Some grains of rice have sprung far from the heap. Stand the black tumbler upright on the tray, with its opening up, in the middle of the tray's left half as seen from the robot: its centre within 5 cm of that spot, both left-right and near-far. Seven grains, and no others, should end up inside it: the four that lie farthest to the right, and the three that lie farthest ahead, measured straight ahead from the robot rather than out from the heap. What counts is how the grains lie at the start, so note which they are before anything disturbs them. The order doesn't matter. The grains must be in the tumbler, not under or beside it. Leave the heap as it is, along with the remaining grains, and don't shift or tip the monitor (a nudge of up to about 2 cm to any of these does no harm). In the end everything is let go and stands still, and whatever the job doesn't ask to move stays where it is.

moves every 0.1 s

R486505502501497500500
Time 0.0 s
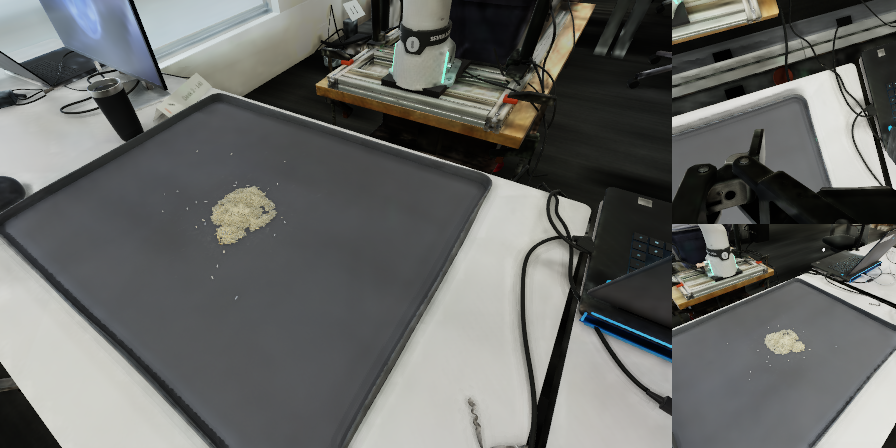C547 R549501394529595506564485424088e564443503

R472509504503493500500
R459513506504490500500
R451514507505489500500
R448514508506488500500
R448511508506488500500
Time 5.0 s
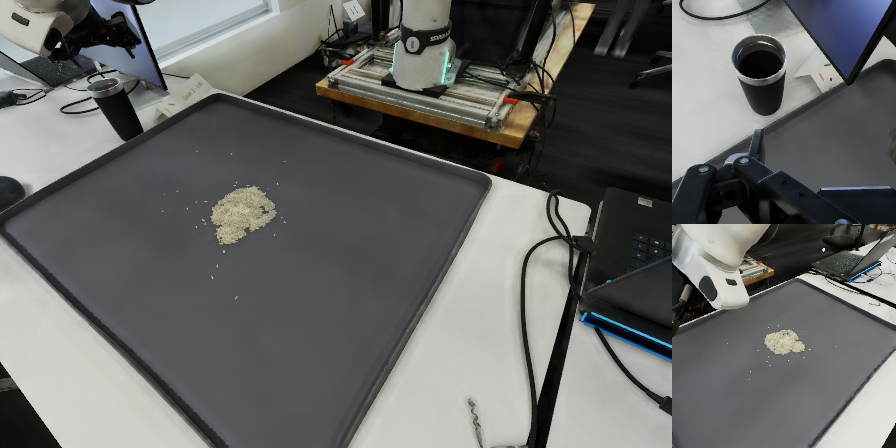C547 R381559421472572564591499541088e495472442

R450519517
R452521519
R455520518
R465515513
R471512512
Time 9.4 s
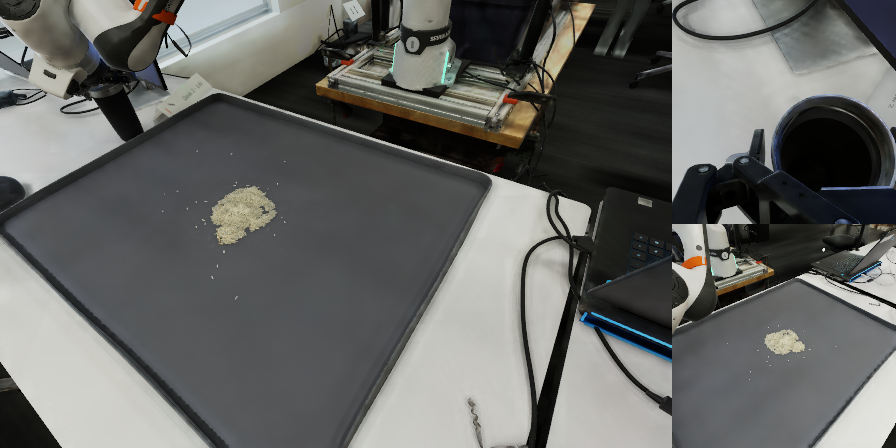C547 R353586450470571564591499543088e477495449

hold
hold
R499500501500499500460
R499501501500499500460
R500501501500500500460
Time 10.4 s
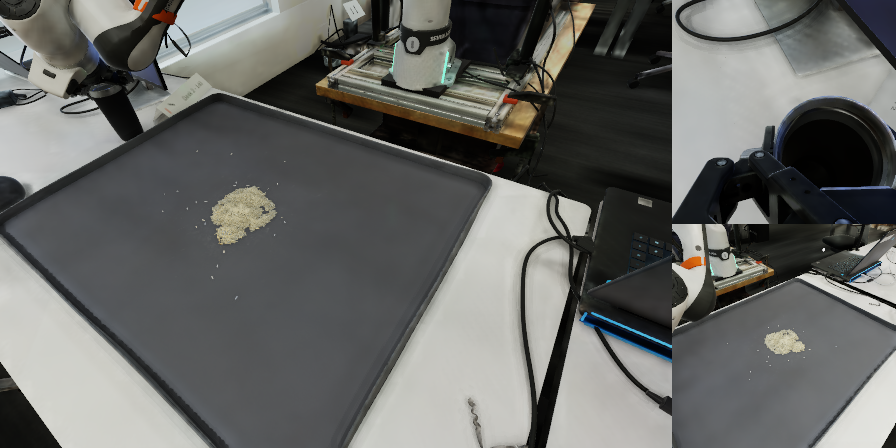C547 R352586450470571564590500543073e477495449

R512452487
R522451477
R531460473
R541474467501502498490
R545485465501502498490
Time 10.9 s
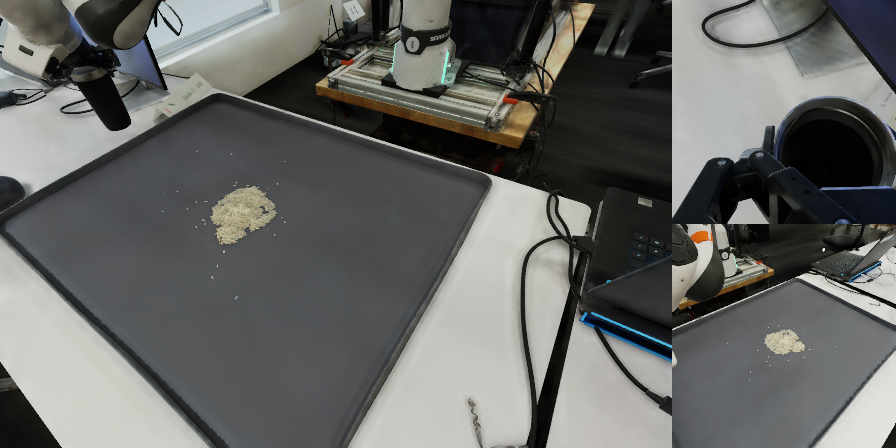C547 R355574441467571562589501546073e481488447

R546491466501503498490
R548492468501504499490
R549491469501504499490
R549490471500504500490
R551488472500504500490
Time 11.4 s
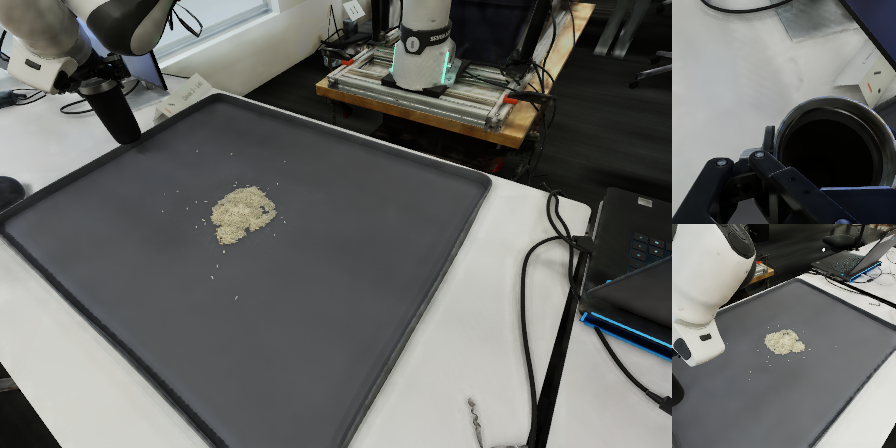C547 R366574428467571562589500546073e486485442

R552488473500504500490
R552487475501504500490
R553487476501504500490
R554488477501504500490
R554488478501504500490
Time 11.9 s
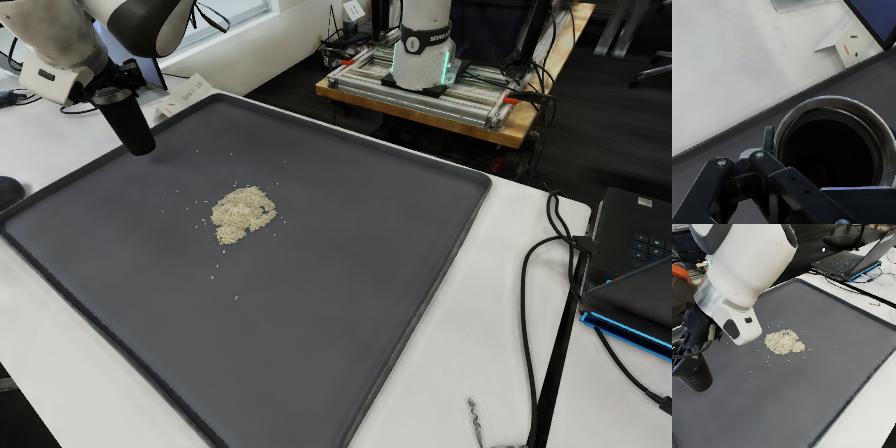C547 R379574416468571562589500546073e492480438

R555488479501504500490
R555488479501504500490
R554488481501504500490
R555488481501504500490
R556488481501504500490
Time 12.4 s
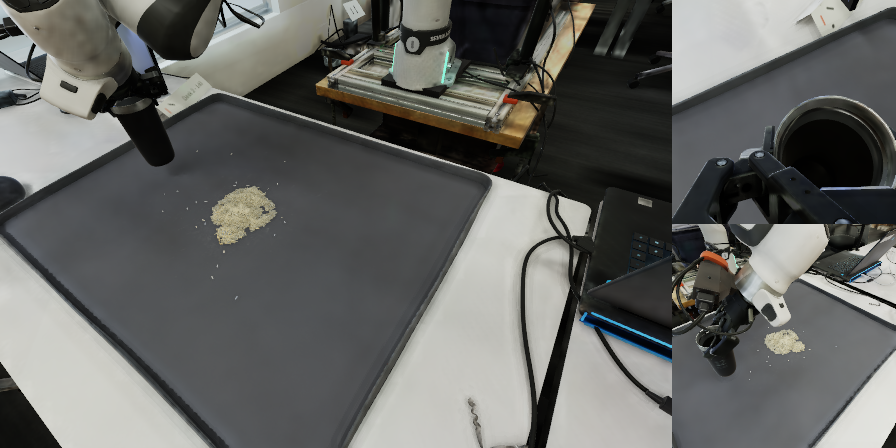C547 R394574405468571562589500546073e498476435

R555488482500504500490
R556488481500504500490
R557488481500505500490
R556488482500505500490
R557489482500505500490
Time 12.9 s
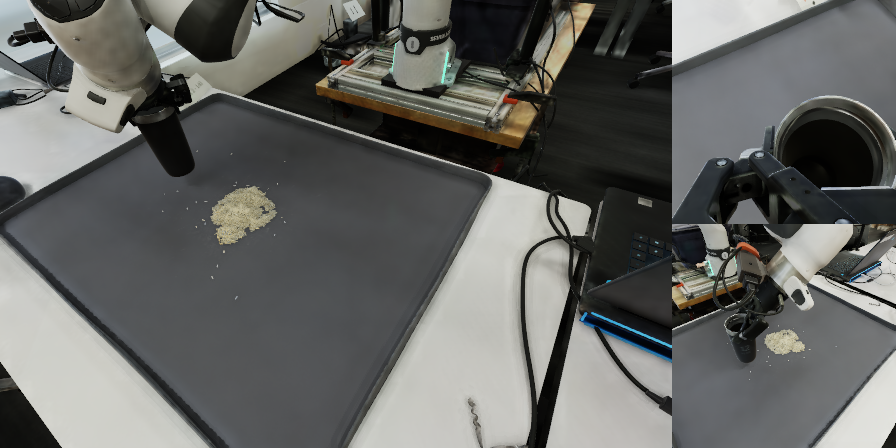C547 R410574394467571562588500547073e504473432

R557489481500505499490
R556489482500505499490
R556489482500505499490
R557489482500505499490
R556489483500505499490
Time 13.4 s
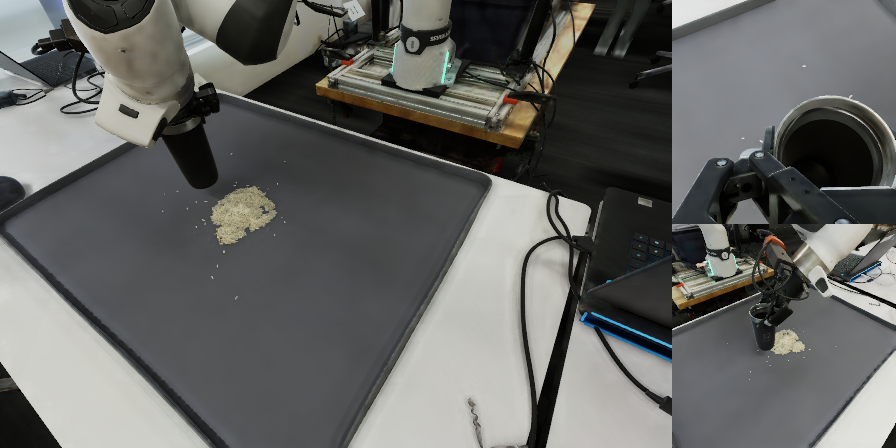C547 R425574383467571562588500547073e510472429

R556489483500505499490
R556489483501505500490
R554489483501505500490
R554489482501505500490
R554489481500505499490
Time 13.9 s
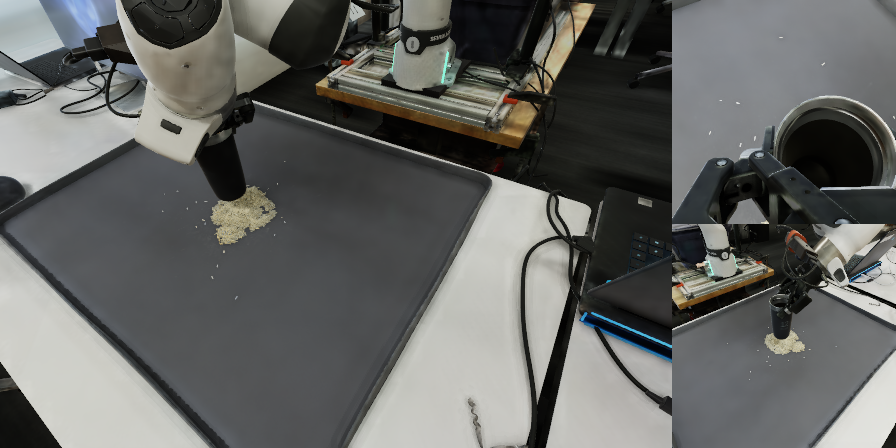C547 R441574374467571562588500547073e515471426

R552488480500505499490
R551488479500505499490
R551488478501505500490
R550490478501505500490
R551492477501505500490
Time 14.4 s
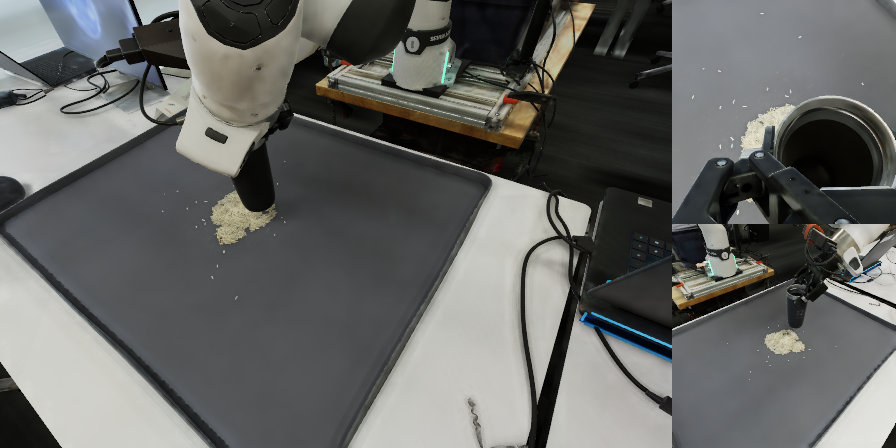C547 R456573365467571562588501547073e520472423

R551494476501505499490
R549495477502505499490
R549496476502505499490
R549497475502506500490
R549498476501506500490
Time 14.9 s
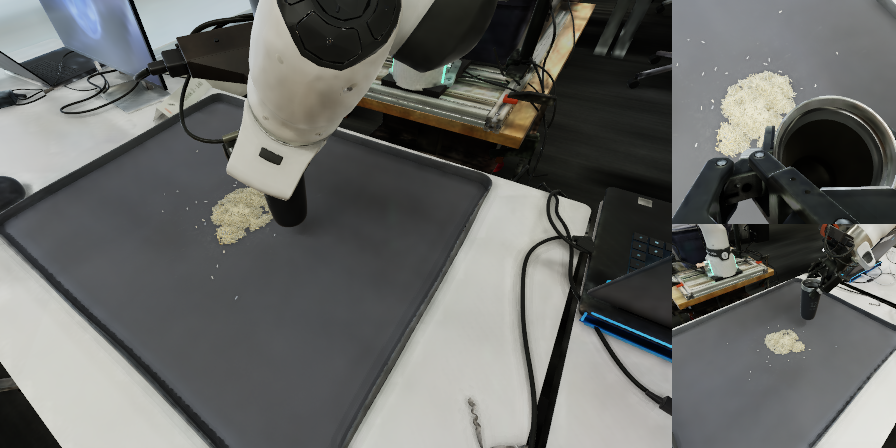C547 R471573355467571562588501547073e524476419

R542508480501505500490
R533515486501505499490
R526518492502505499490
R521517496502506499490
R519513497502505500490
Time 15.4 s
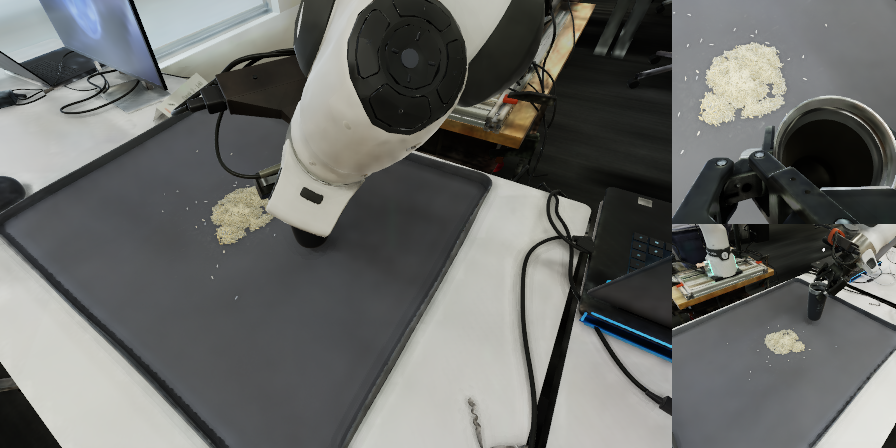C547 R478580350467571562588500547073e526482414

R517507498501505500490
R516503498501505500490
R515502499501505499490
R514499500501504499490
R514500501501504499490
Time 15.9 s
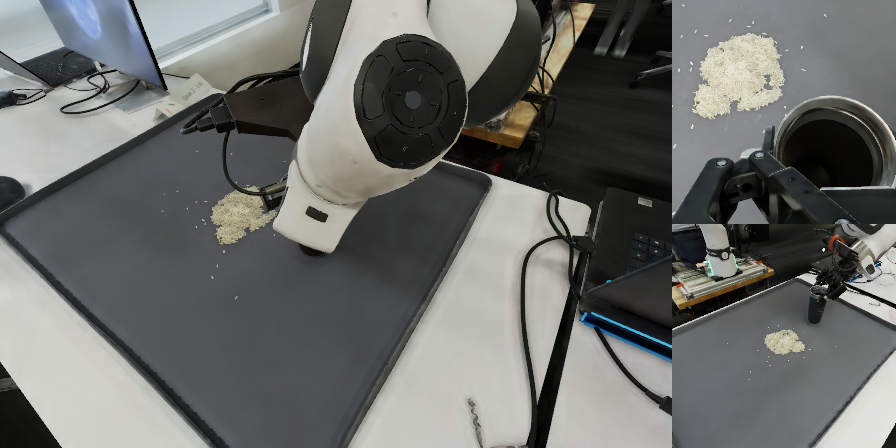C547 R479584349467571563589500546073e526485412

R514500501501504500490
R514500501500504500490
R513500500500504500490
R513500500500504500490
R513501500500504500490
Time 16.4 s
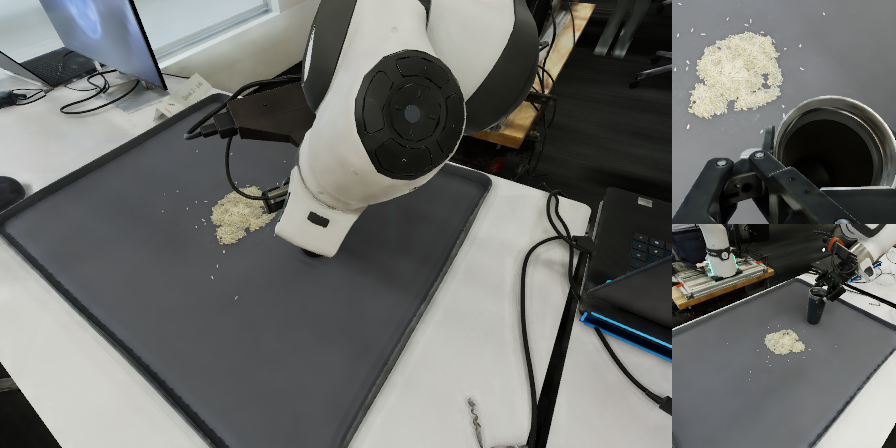C547 R479586350467570563589500546073e526486412

R513500499500504500490
R513500499500504500490
R513500499500504500490
R513500499500504500490
R513500499500504500490
R512500499500503499490
R510500500
R507500502
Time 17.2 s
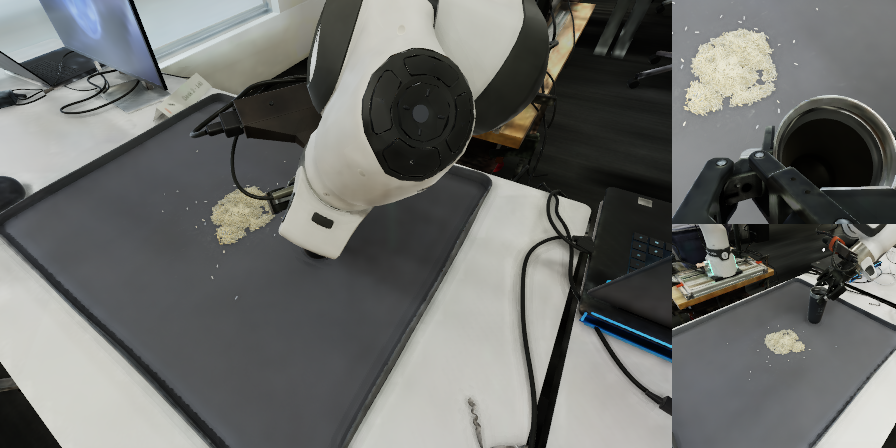C547 R482586349469571563590501544073e526486412

R504500503
R502500504
R501500503
R500500503
R500500503
R499500502
R499500502
R499500502
R499500502
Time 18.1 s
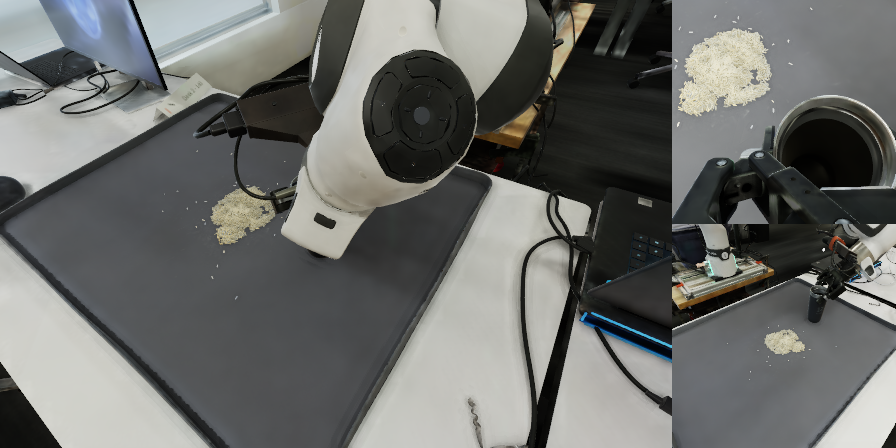C547 R483586349470571564590500543073e527487411

R499500502
hold
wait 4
R499499501500500500515
R499499501500500500515
R499499501500500500515
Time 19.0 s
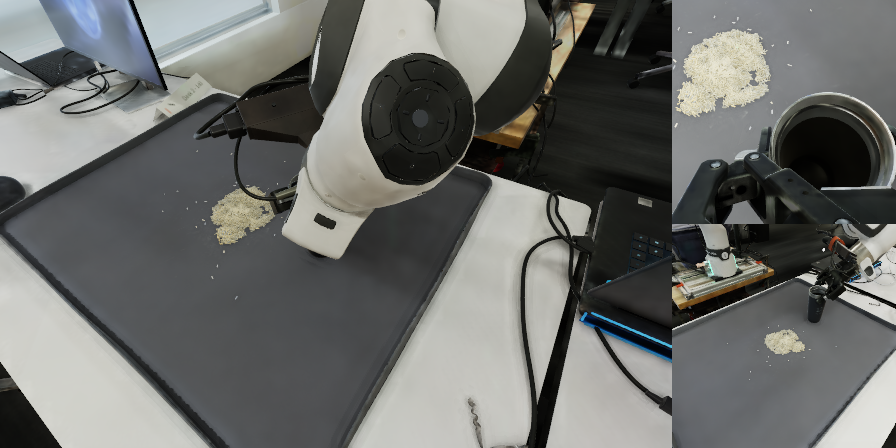C547 R483586350470570565590499543083e527486412

R499497500499500501509
R498474497
R498452496
R495437500497502501500
R492430503496503501500
